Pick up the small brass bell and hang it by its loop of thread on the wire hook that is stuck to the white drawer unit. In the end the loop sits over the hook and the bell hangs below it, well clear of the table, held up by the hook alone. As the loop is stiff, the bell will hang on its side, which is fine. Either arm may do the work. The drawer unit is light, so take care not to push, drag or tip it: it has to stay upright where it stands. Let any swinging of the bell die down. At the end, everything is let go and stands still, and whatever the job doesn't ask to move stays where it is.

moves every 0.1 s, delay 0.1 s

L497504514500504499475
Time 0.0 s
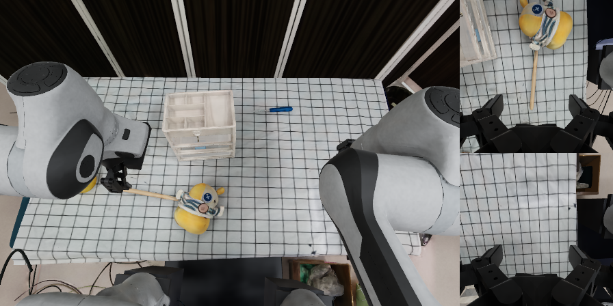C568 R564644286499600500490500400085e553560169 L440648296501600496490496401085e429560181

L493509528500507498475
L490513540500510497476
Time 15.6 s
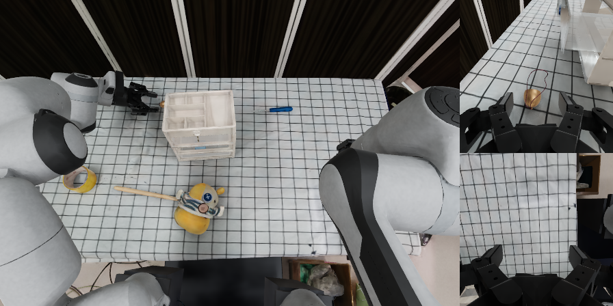C568 R564644287499600500490500400085e553560169 L429711386582554516521497402060e407603286

L501508505503500499500
L499506506503500500500
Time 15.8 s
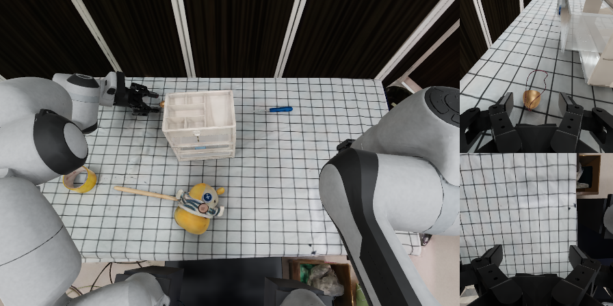C568 R564644287499600500490500400085e553560169 L430711386583554516521497402060e407603286

L499506505503500500500
L499505505503500500500
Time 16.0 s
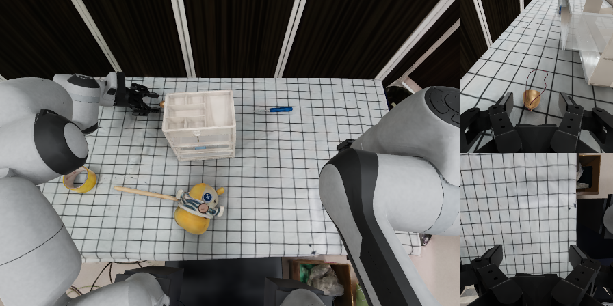C568 R564644287499600500490500400085e553560169 L430711386583554516521497402060e407603287

L499505505503501500500
L499504505
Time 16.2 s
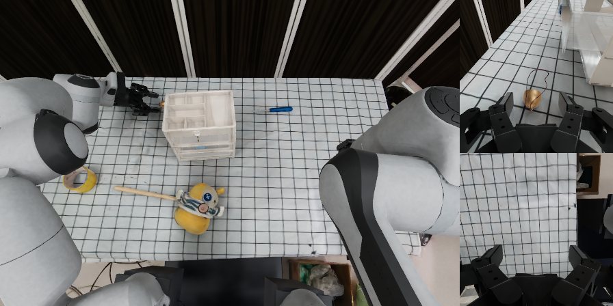C568 R564644287499600500490500400085e553560169 L430712386582554516521498402060e407603287

L499503504
L498502504
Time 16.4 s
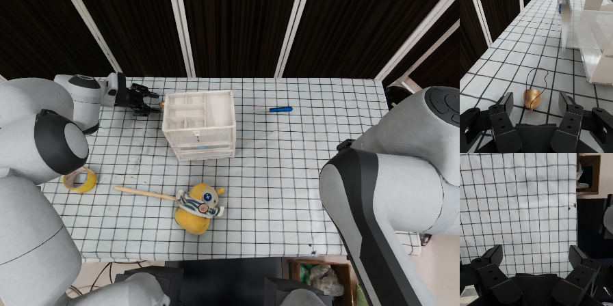C568 R564644287499600500490500400085e553560169 L430713386583554516520499402060e407604287

L498500505
L498500504
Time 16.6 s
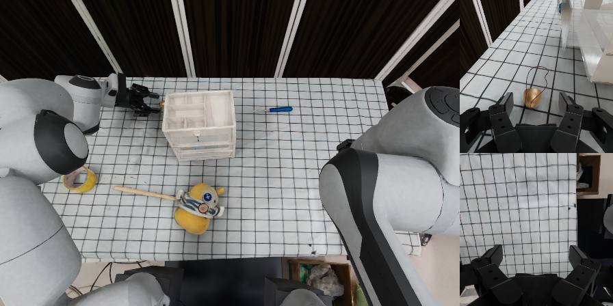C568 R564644287499600500490500400085e553560169 L430713387583554517521499402060e406604287

L499499503
hold
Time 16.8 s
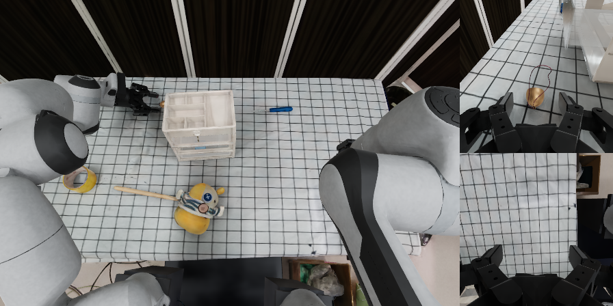C568 R564644287499600500490500400085e553560169 L430713388583554517521500402060e406605287

hold
L501500498
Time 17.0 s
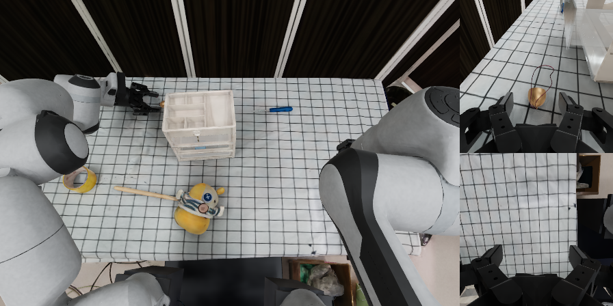C568 R564644287499600500490500400085e553560169 L430713388583554518521500402060e406605287

L501500498
L501500498
L501500498
L500500498
L500499498
L500500498
hold
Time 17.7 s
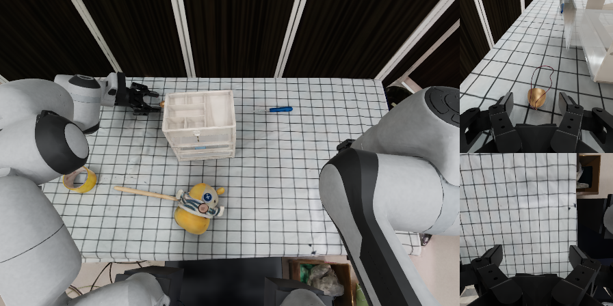C568 R564644287499600500490500400085e553560169 L430713388583553517520500402060e406605287

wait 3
L503503500
L506505500
L508506501
L510507502500500500490
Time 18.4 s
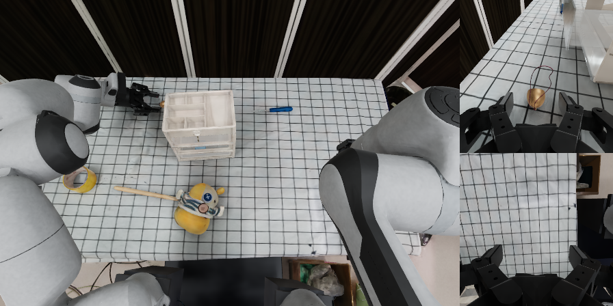C568 R564644287499600500490500400085e553560169 L430713388583553517520499402060e406605287

L511508503500500501490
L510508504500499501491
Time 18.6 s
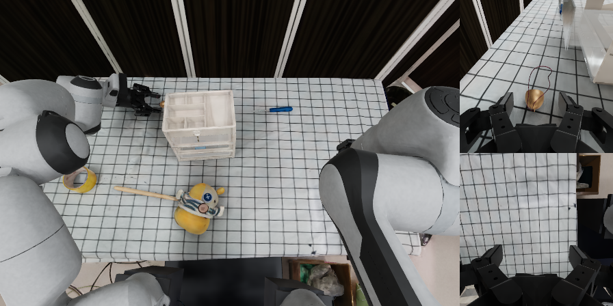C568 R564644287499600500490500400085e553560169 L432714387584553516520499402050e406606287

L509508506501499501494
L509508507501499502494
